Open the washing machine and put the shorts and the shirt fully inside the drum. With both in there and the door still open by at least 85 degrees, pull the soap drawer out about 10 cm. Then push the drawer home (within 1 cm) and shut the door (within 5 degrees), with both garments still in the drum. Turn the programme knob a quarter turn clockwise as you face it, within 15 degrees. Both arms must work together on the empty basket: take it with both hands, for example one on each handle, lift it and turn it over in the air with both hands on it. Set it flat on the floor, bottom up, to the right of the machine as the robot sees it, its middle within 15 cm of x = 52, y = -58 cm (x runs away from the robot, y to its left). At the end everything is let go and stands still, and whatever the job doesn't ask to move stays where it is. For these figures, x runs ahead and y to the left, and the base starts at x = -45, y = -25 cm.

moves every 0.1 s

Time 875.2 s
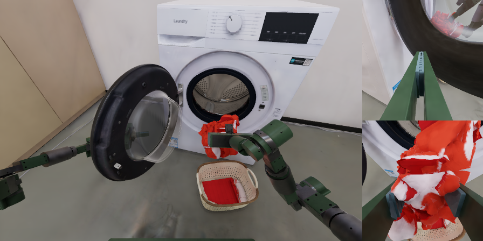C542 R543615361506562578600498494044e594633301 L454645389599500512512501401000e359610308 E500541

R484463516515503500490e477495506
R487474510511502501490
R494488505505501500490
R498497501
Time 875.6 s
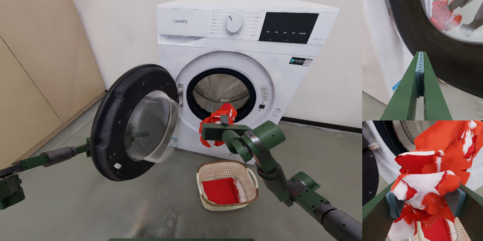C542 R538607365508551585600499491044e588631303 L454645389599500512512501401000e359610308 E500541

R500499500
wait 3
R503500507
R505499514502500500490
R510498529504501500490
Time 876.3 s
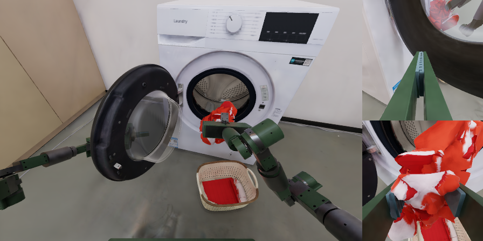C542 R539606370508549587600499491044e590631303 L454645389599500512512501401000e359610308 E500541

R514498541505501500490e514504496
R518498551507502500490e516504495
R520498557507502500490
R520499558506502499490
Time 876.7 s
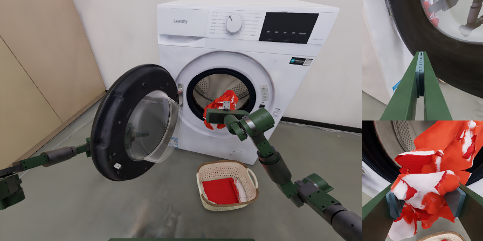C542 R547605392510540591599500489044e597631303 L454645389599500512512501401000e359610308 E500541

R519501558505502499490
R515502556504501500490e500495505
R512503555502502500490e492495506
R508506554
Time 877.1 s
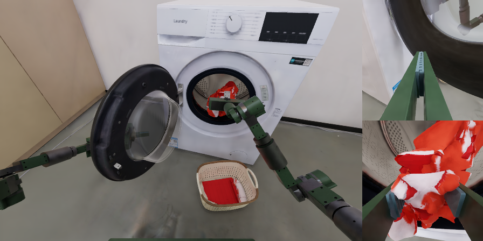C542 R553607414513537592599500486044e599628306 L454645389599500512512501401000e359610308 E500541

R504508553501501500490
R502509552
R500511550e477487512
R501517543499501500490e475490508
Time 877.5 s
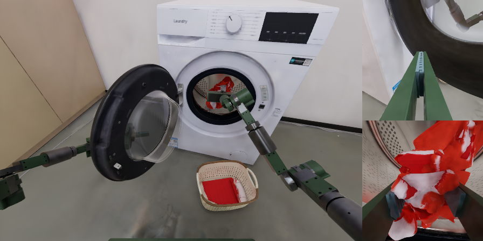C541 R555612439514536592599500485044e593621312 L454645389599500512512501401000e359610308 E500541

R499521536
R500527527498500500490
R502531519497500500490
R503533515497500501490e487500499
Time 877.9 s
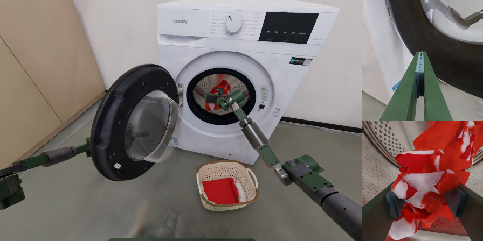C541 R556623449514538591599499485044e588618314 L454645389599500512512501401000e359610308 E500541

R503532513497500501490e486501498
R502526509
R501518506498500500490
R501510504499500500540
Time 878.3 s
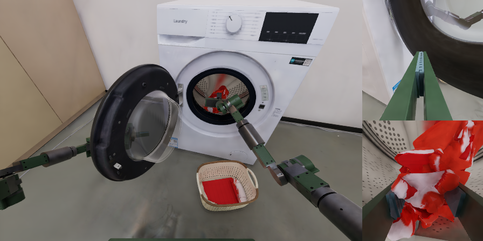C541 R557634454514541590599500485049e584618314 L454645389599500512512501401000e359610308 E500541

R500503501500500500540
R500501500500500500533e494502497
R500501500500500500513e494502498
hold
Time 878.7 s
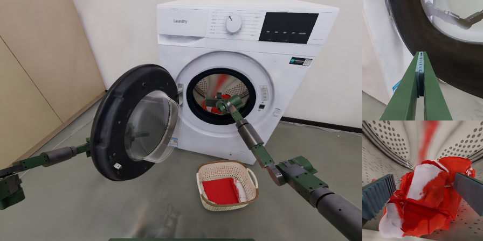C542 R557634454514541590599500485085e583618314 L454645389599500512512501401000e359610308 E500541

hold
R498496496
R498493492501500500500
R496486483503500500500
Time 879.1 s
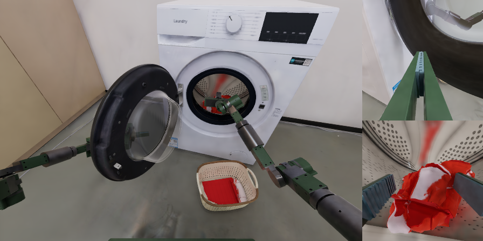C542 R555631452513540591599501485085e583620312 L454645389599500512512501401000e359610308 E500541

R494480475504500500500
R493476469504499499500
R492473465505499499500e497523478
R491473462505499499500e494523476
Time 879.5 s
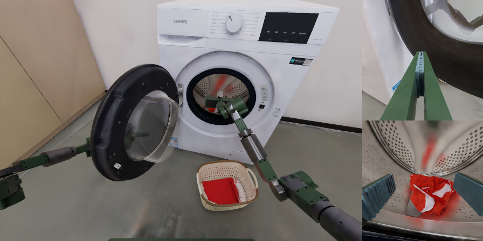C542 R552620438513533594599500486085e584629305 L454645389599500512512501401000e359610308 E500541

R490476459505499500500
R490480454504499500500
R489484449503499499500
R488489445502498499500
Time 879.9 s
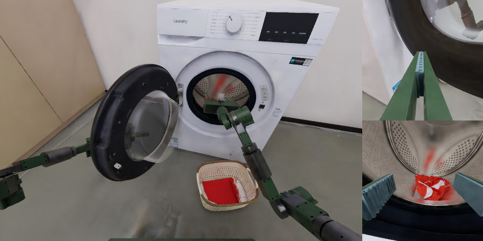C542 R547610417512527596599500488085e583637294 L454645389599500512512501401000e359610308 E500541

R487493442501498500500
R489497440499498501500
R490499440497497500500
R495505441491497500493e486513472
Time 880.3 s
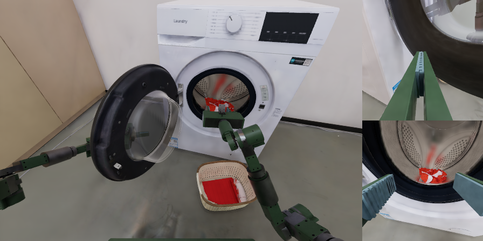C542 R542609391508530595600499492083e581645283 L454645389599500512512501401000e359610308 E500541

R499511441486497501493e481510476
R503516440481496501489
R506520441477496501490
R508523447477496501487
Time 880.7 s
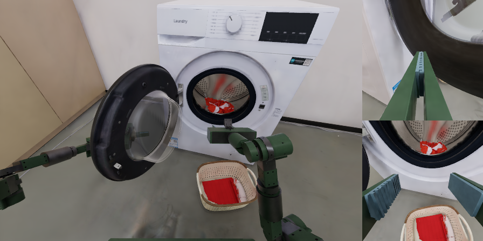C542 R544617365502558582600499498067e573647277 L454645389599500512512501401000e359610308 E500541

R510528451478496500490
R514536460479498499500
R517543469480499499500e494506482
R522550477481499498500e499510476
